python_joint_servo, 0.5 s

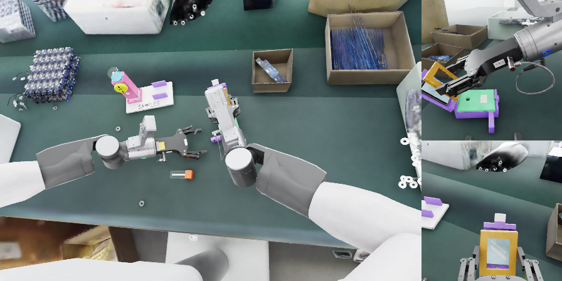R joints 42 48 -86 -104 66 -3 -41, 503 -91 86, 86 29 -42, 32 -95 1, 55. L joints -52 42 101 -85 -52 -14 -16, 399 -22 33, 26 -87 -41, -96 -29 0, 68. Camera 152 -204 737, 33 19 -92, 6 -98 -18
right.servo_j([0.740, 0.845, -1.506, -1.813, 1.146, -0.051, -0.720])
right.gripper.move(0.055)
left.servo_j([-0.902, 0.738, 1.760, -1.481, -0.916, -0.240, -0.272])
left.gripper.move(0.068)

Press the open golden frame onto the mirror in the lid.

right.servo_j([0.725, 0.820, -1.498, -1.789, 1.145, -0.078, -0.747])
right.gripper.move(0.043)
